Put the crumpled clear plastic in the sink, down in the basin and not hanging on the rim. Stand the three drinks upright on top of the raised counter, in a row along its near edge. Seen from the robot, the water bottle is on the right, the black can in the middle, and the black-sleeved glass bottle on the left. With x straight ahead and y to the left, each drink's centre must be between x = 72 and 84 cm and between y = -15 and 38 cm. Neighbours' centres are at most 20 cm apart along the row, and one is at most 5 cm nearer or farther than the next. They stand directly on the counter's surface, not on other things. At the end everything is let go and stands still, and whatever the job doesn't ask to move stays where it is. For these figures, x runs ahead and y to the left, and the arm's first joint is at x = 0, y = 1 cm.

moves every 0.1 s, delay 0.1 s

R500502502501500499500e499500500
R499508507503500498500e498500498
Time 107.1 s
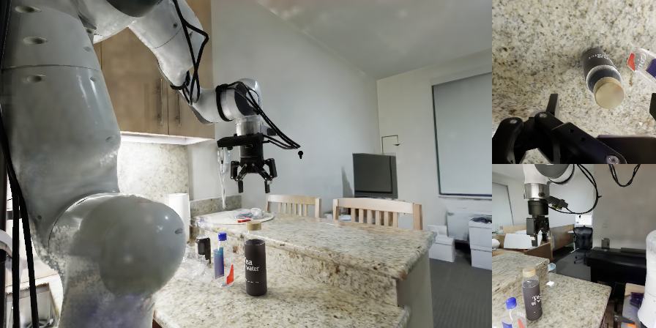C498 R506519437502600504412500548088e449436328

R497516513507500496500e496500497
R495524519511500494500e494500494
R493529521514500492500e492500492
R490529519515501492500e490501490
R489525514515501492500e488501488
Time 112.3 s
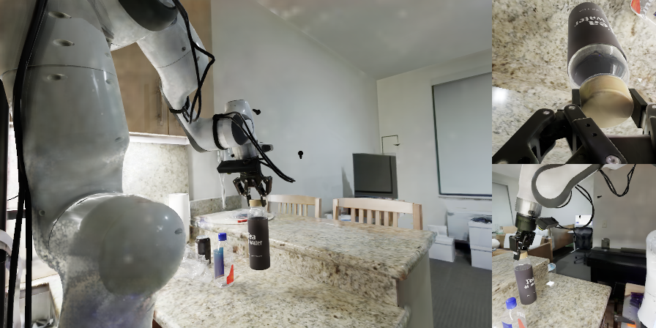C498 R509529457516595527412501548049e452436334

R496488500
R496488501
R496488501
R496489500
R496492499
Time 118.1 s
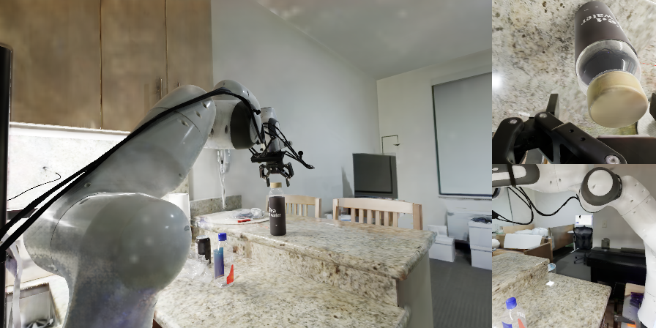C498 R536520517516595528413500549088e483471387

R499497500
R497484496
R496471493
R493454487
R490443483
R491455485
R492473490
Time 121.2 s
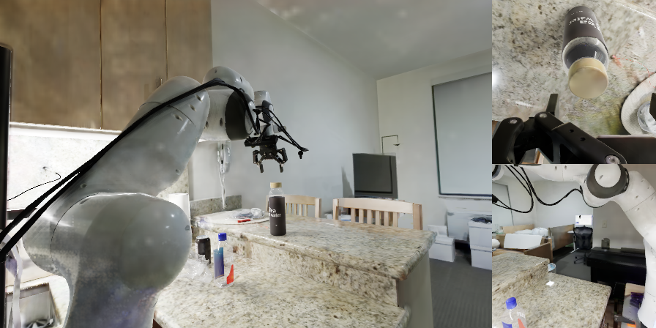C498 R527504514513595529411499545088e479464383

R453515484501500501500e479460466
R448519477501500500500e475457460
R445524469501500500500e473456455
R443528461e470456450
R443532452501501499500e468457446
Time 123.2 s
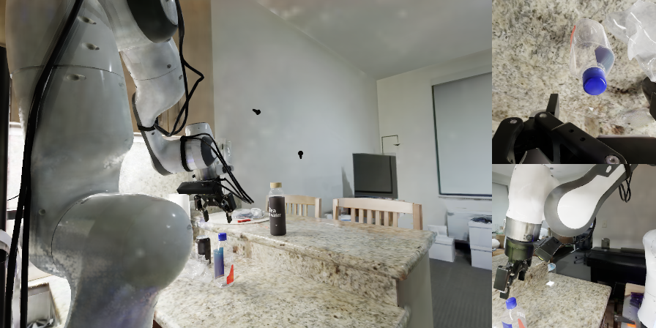C498 R474545462513595527409501541088e450436337

R501496500503502499500
R501496501503502500500
R501496501503502500500
R500497500503502500500
hold
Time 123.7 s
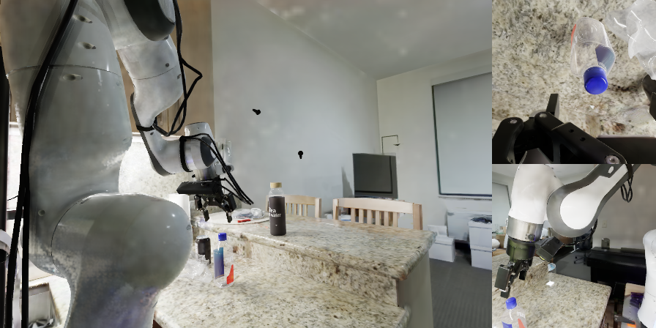C498 R475544462514595529409500542088e449436336

hold
hold
hold
hold
hold
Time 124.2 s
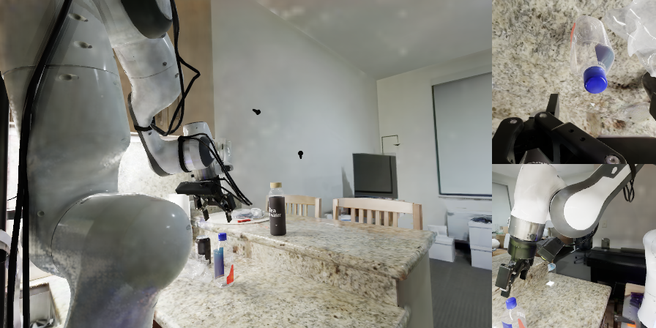C498 R474544461514594530410500543088e449436335

hold
R502510505499500500478
R504520509499500500478
R506530513500500500480
R507538517500499500489
R507538517
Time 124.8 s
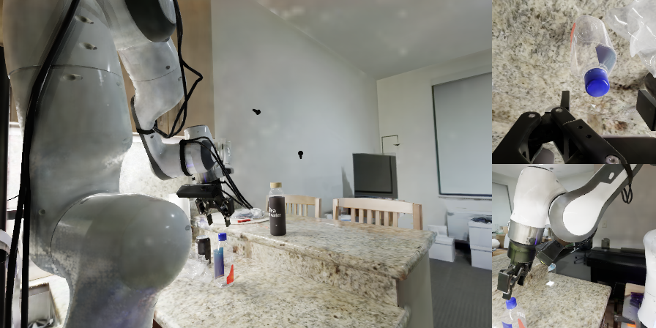C498 R475549463514594531410499544066e451437338

R506535516
R504527515
R503520514
R502512513499499499460
R502506511499499499460
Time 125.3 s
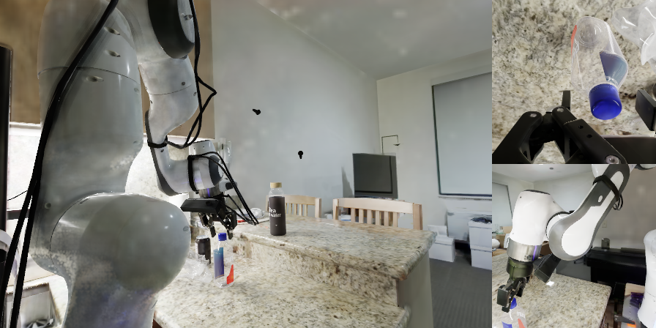C498 R477559465513594530410499543065e455438346

R502503510499500499460
R502502509499500499460
R502502508499499499460
R502503507499499499463
R502503506499499499470
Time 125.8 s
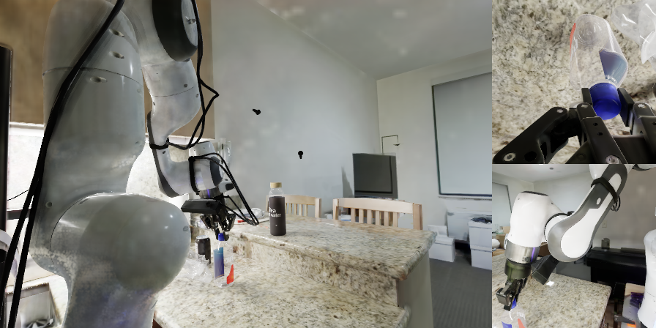C498 R477559466514594531410500543030e456438347

R502503504499500500470
R501503501499500500470
R501503499
R500503497
R500503497
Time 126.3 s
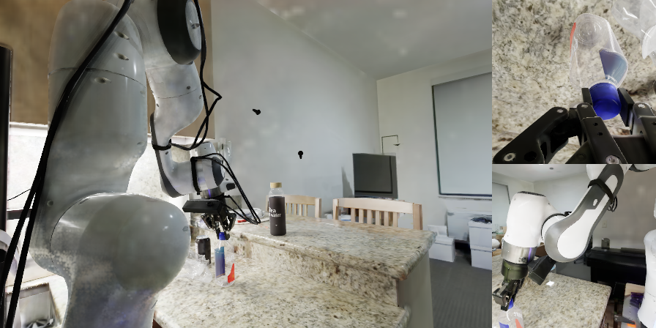C498 R477559468514594531410500543030e457439349

R500503497
R499492496
R499481495
R506462494
R512444494
R526435496
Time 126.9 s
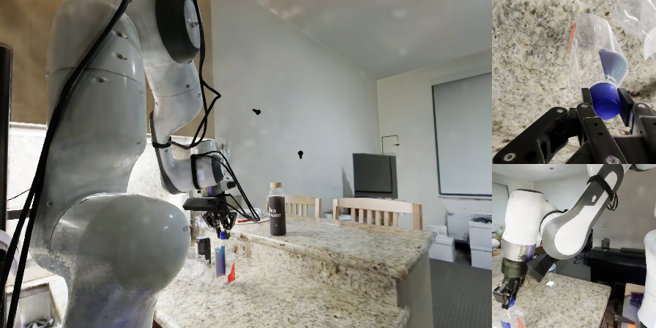C498 R479555467514595528410500544030e456438347

R539434495
R531451495
R519469496
R504483498
R497489499502497501490
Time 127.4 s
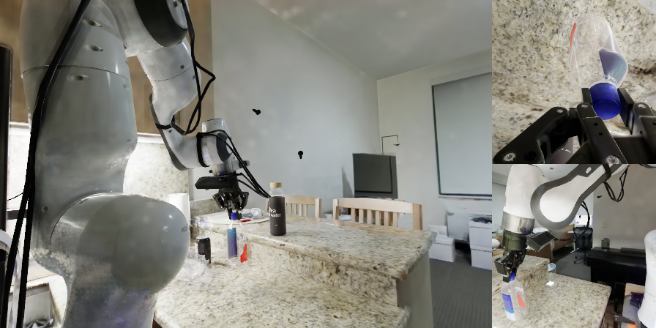C498 R489541466516595528411501545030e453437340

R496490500502498501490
R496490500502498501490
R497490500
R498491499
R499494499
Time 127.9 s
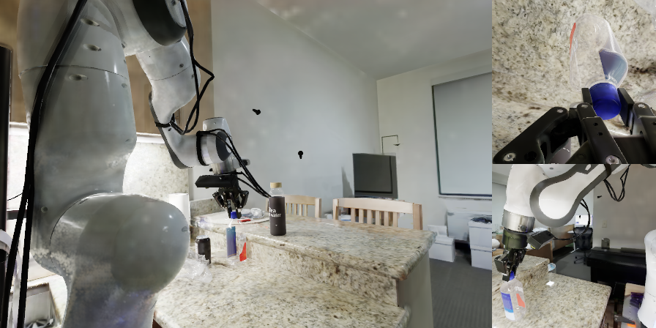C498 R488539466514594530410500543030e453437340

R499498498
R500501498
R500503498
R501503498
R500502499
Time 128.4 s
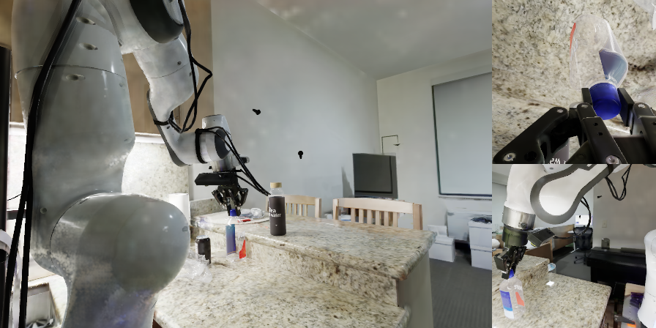C498 R488538466514594530410500543030e452437339

R500501499
hold
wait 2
R514495500
R528489499
R528489499
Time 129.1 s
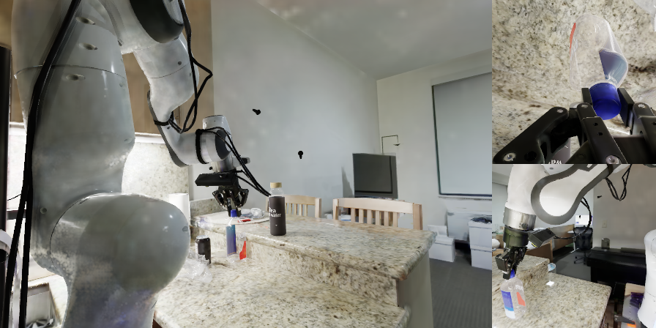C498 R491538465514594530410500543030e453436338

R534486500
R537484501
R543482501
R534486502
R536487503
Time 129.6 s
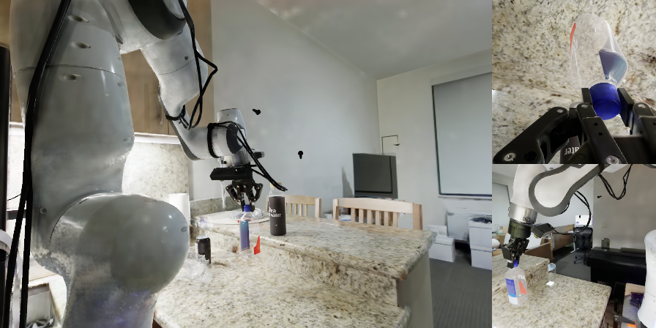C498 R504532463515594530410500543030e454436338

R538488504
R544488504
R536492506
R538493507
R540494507499500501490
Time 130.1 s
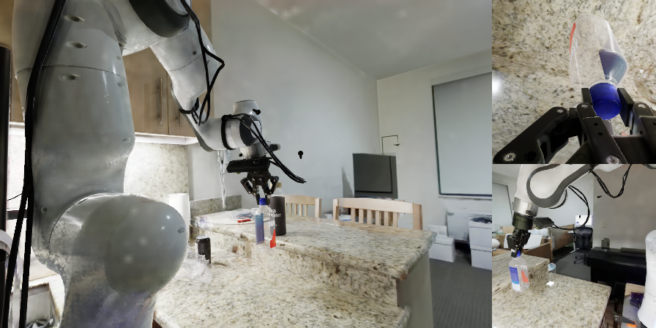C498 R517528462515594531410500543030e457437338

R546492507
R538494507
R540495507
R542495508
R548494507499501501490
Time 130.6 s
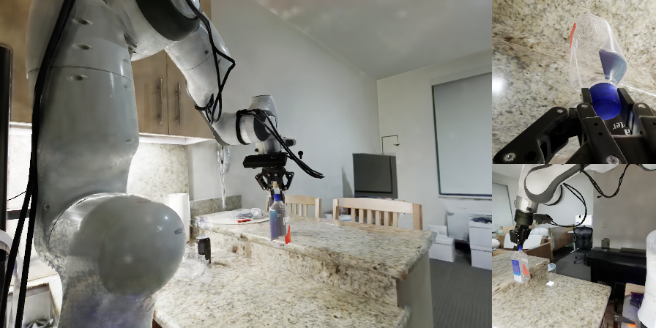C498 R530525461515594530410500544030e460437341

R539496507
R541497507
R543497508
R549496507
R540498507
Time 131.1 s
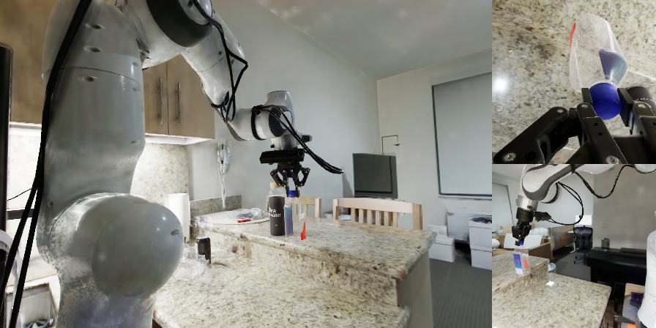C498 R544522460515594530411500545030e465439345

R543499507
R545499508
R550498507
R540500507
R543500507
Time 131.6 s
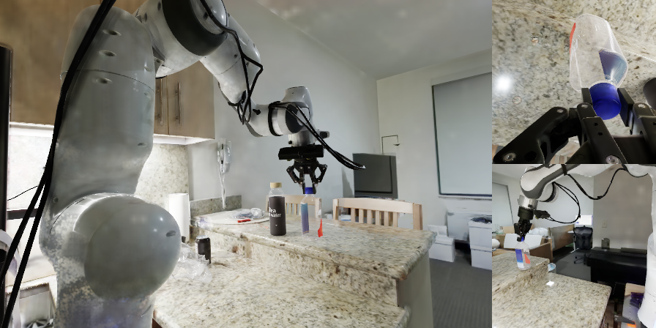C498 R558520459516594530411500545030e471441349

R545501507
R546500507499501501490
R551500506
R554500507
R546501507
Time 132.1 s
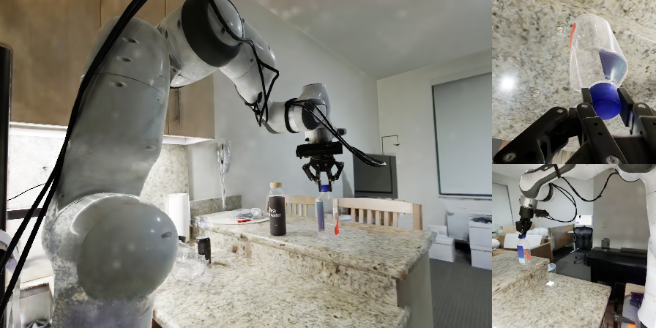C498 R572518458516594529411501546030e478445353

R548502507
R549504507
R548511507
R545519506
R535527507
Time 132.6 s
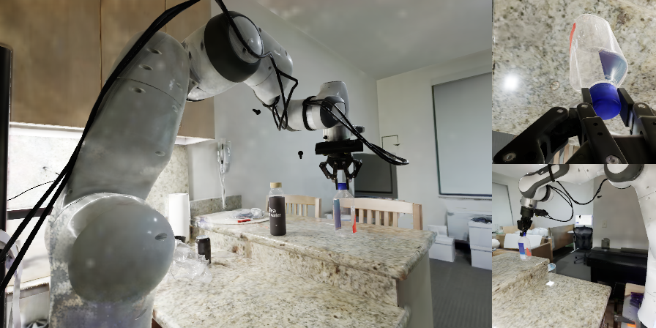C498 R586519458516594529411501546030e486450358

R526531507
R518529507
R514525507
R512520507
R511516506
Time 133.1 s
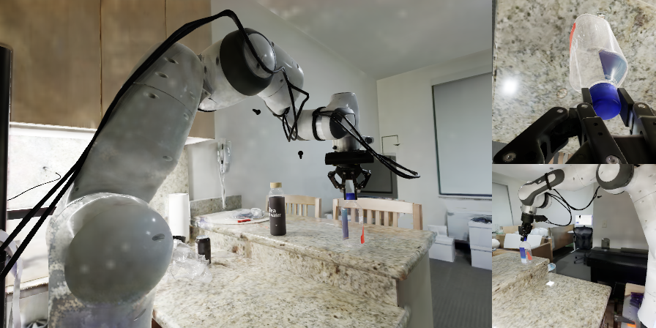C498 R591528458514595528411500545030e491454361

R510512505502501499540
R509509504502501499540
R508507503502501499540
R508507503501501499539
R507508502501501500530
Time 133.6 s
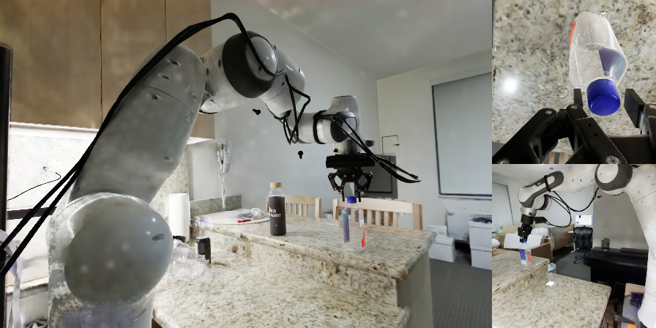C498 R591529459515595528411500545055e492455362

R507508502501501500521
R506507502501501500513
R505505502
R502502503
R501500503
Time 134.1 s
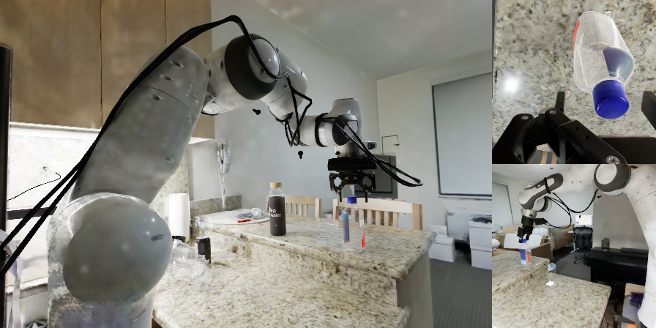C498 R593531459515595529411500546076e493455362

R500498502
R500497501
R501498501
hold
hold
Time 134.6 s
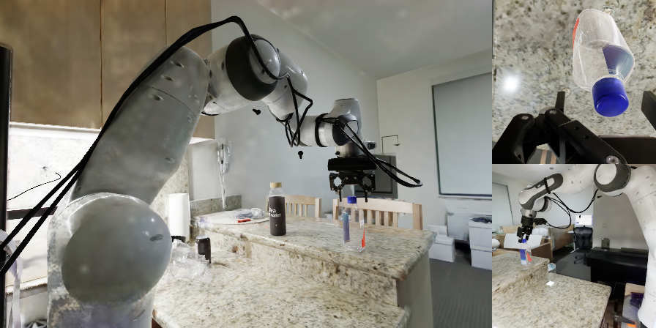C498 R593531459515594529411500546076e493455362

R497487496
R494474493
R491456488
R486443483
R486454484
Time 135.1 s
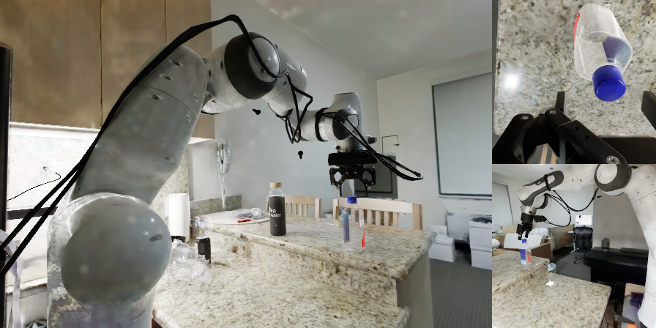C498 R593522459516594530411500546076e492454361

R488471487
R491489491
R493500493
R494504494
R495503494
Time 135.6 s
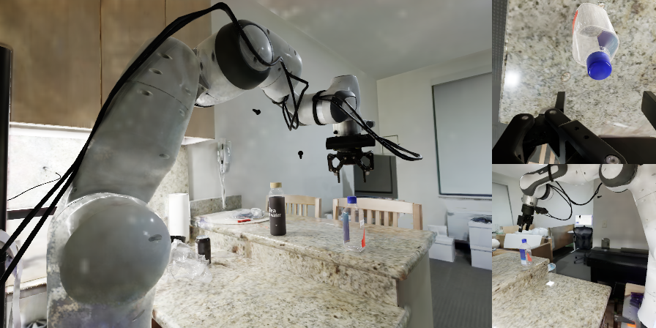C498 R591514457516594530411500545076e490452358

R495503495
R496501495
R497500496
R498499497
R498498497
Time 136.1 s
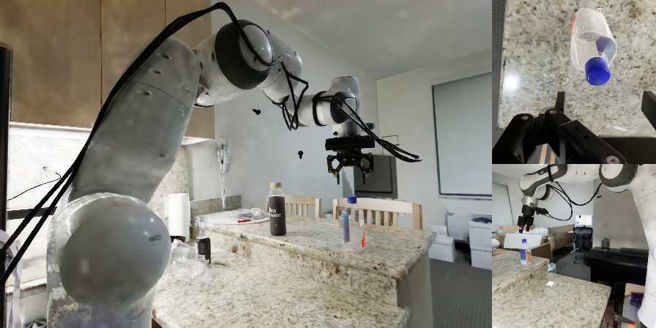C498 R591515456515594530411499546076e490451358

R499498497
R499498498
hold
hold
hold
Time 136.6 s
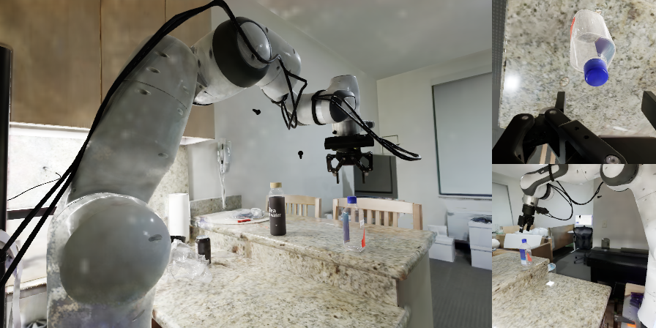C498 R590514455515594529411500546076e489451358

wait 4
R494503508e499501503
R473512527499499500500e495501508
R441524554498497501500e488502516
R403537583497496501500e480503525
R421531569498496500500e484503521
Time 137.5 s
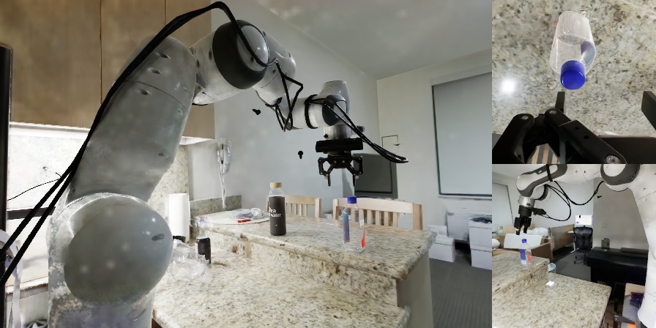C498 R576519466512596527410499544076e486451361

R398538577498496499500e479505525
R373545579498495499500e474505527
R401536560499496499500e480505521
R370542563499494499500e472505524
R347545557500493499500e467506524
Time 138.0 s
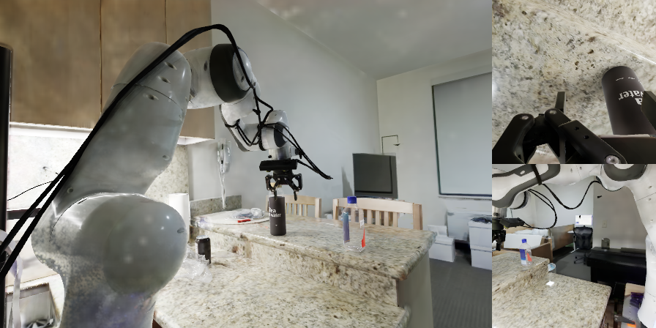C498 R530534494510597523407501537076e476452369

R384535541501495499500e475505518
R363538535502493499500e469505518
R357537524502493500500e468505515
R396528516502495500500e477504511
R392528509502494501500e475504511
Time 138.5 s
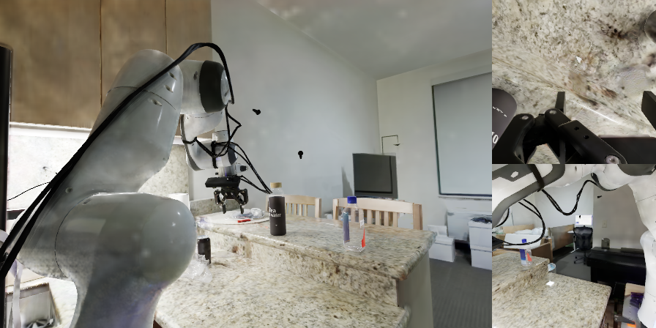C498 R473547507508597523404501528076e465453375

R409523504503495501500e479504508
R429519502503496501500e484504507
R457513503502498500500e490503505
R484508504
R501504507
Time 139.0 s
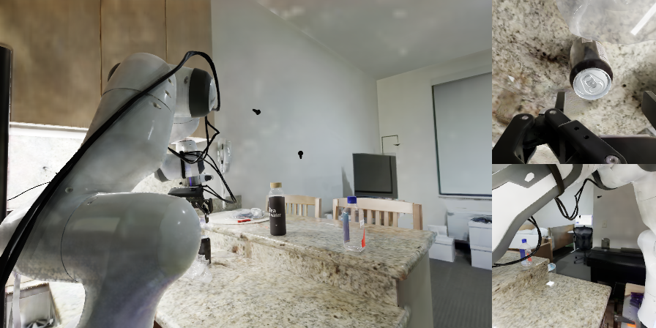C498 R446553506507597524402501522076e458453377

R506503507
R506503507
R504503507
R503503507
R501503505
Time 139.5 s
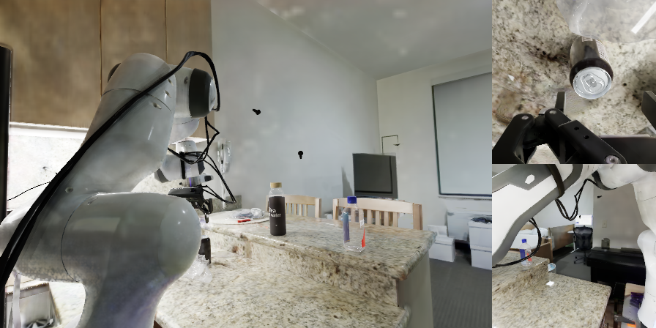C498 R448553506507597525403501523076e458453377

R500501504
R500500503
R500498502
R500498502
R500499502
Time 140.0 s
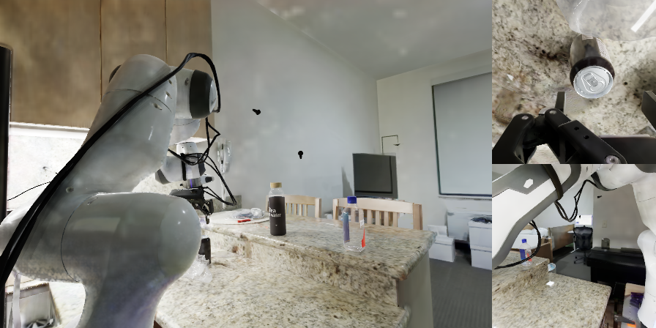C498 R448554507506596526403500523076e458454378

hold
hold
hold
hold
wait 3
R501511502499500500512
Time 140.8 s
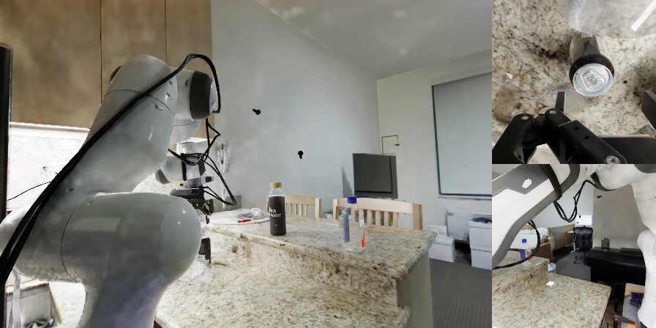C498 R448554508506596526403500523076e458455379

R503522504499500500512
R504536508499501500511
R504544512
R502538513
R501535514
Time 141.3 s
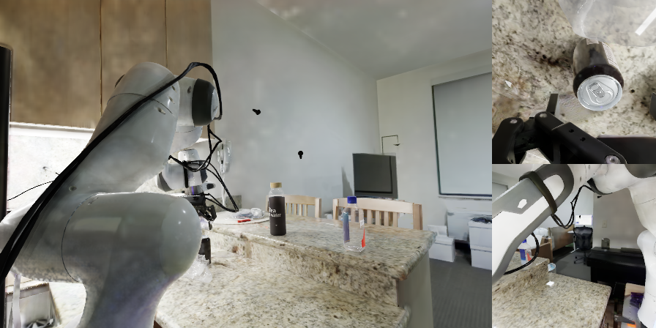C498 R449565509507597524403502523088e459458383

R500529514
R500524513
R499515510
R499513509
R500510508
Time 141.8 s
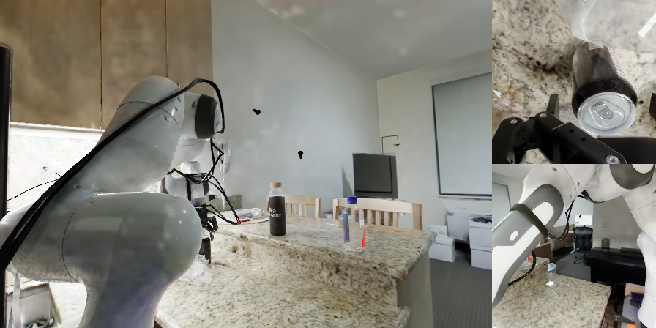C498 R450575512507597524403501523088e459464388

R500510507
R500510506
R500509506
R500508506
R500508506
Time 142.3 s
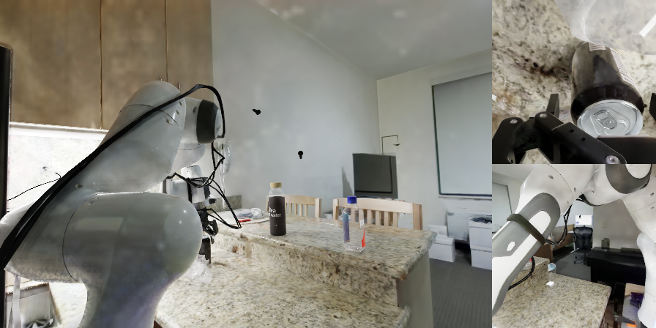C498 R450578513507597524403502523088e459466390

R500508506
R499506505
R499503504
R499501504
R500499503
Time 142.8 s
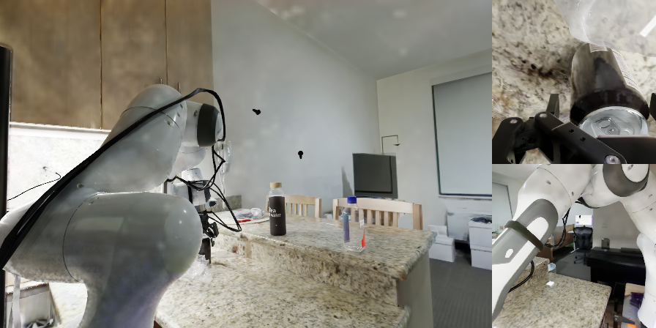C498 R450580514507597524403501523088e459468391

R500499503
R500499502
hold
hold
hold
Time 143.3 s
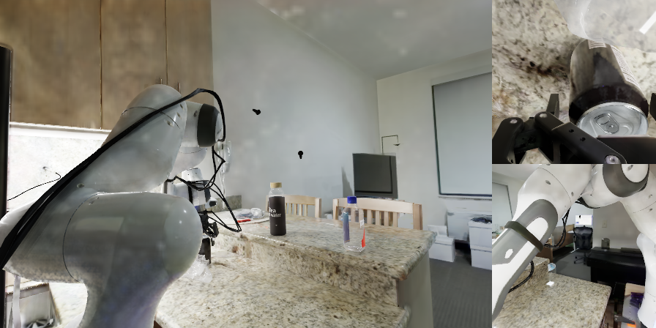C498 R450580514507597525403501524088e459468391

R500501499500500501460
R500501499500500501460
R500501499500500500460
R500500498500500500460
R500500498500500500460
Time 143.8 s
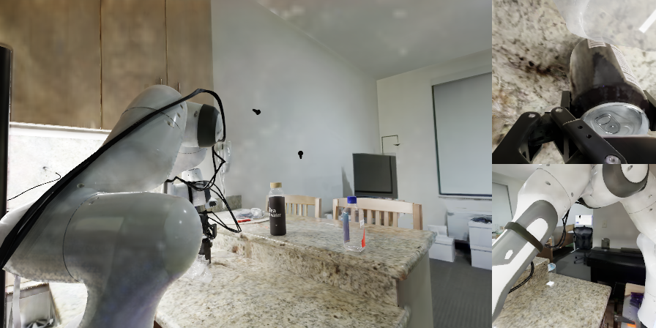C498 R450580515507597525403500524067e459468392

R500500498500500500460
R500500498500500500460
R500500498500500500460
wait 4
R500489498
R500478498
R507459497
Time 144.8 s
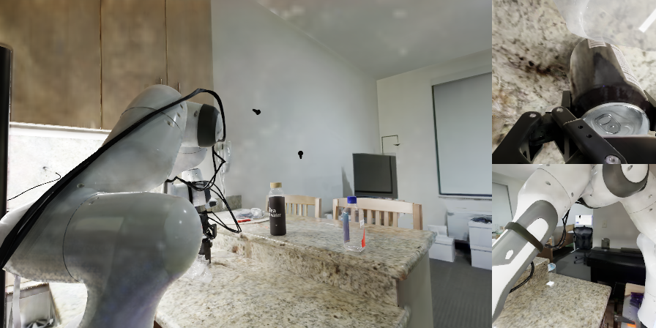C498 R450580515507596526403500524067e460467391

R513440495
R526430491
R536428488
R528446487498498501490
R516466489498498502490
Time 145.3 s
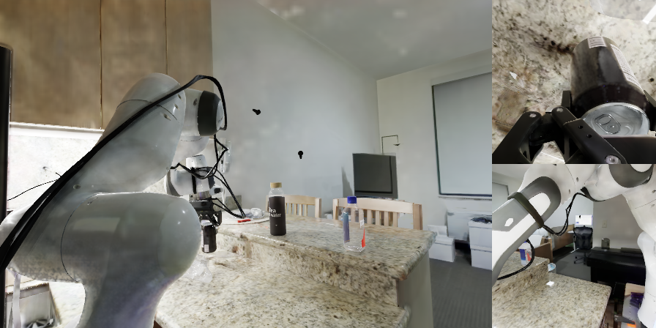C498 R460562514509596527404501526067e461462386

R502482491498497502490
R493491494498497502490
R492492496498497502490
R493489498499497502490
R497488499
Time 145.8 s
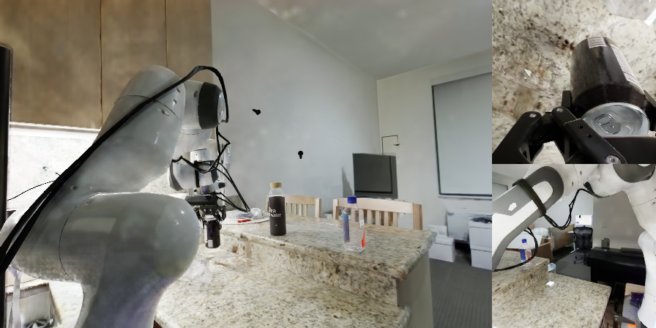C498 R460561512507596526403500525067e462459383

R500489500
R502493500
R502497501
R500501502
R499502502
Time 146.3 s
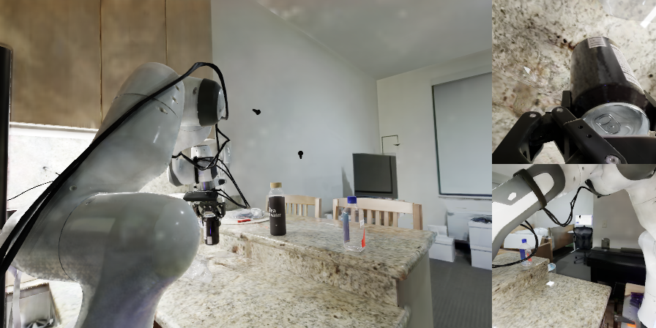C498 R461557511506597525403500524067e462458382

R499502502
R499502503
R500502503
R500502503
R500502503
R500502503
R500501503
R500500503
hold
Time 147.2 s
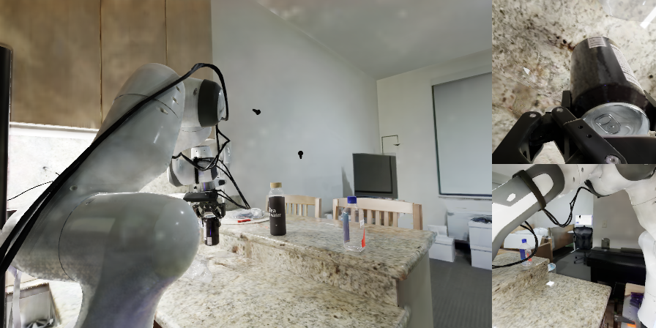C498 R460558512506597525403500524067e463458382

hold
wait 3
R513496494
R526491488
R527491488
R535487483499501500490
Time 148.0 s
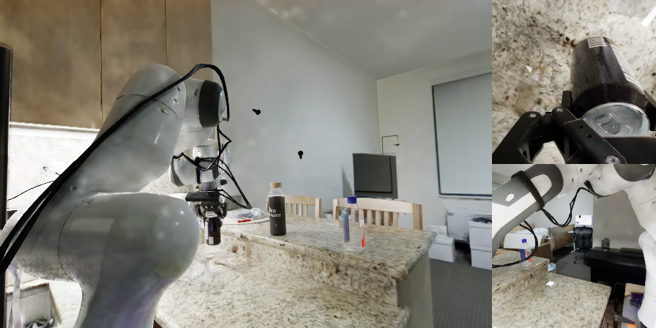C498 R465557512506597525403499524067e464458381

R537484478
R540483474
R530486475
R531486474500500499490
R532487473
